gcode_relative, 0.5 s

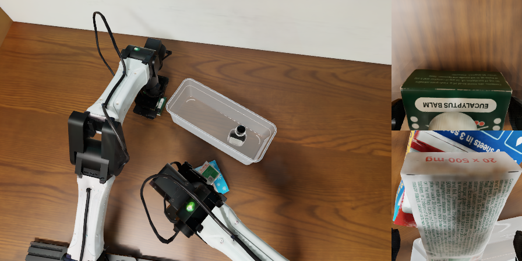R 243 12 89, 38 -5 -92, 53 83 18, 88. L 494 193 15, -2 0 -100, 98 -19 -2, 81. Camera 156 13 777, 33 4 -94, 13 -99 1

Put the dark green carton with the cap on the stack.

T1 G91 G1 X0.0 Y0.0 Z0.0 A0.0 B0.0 C0.0 S88.7
T2 G91 G1 X0.0 Y0.0 Z0.0 A0.0 B0.0 C0.0 S57.6
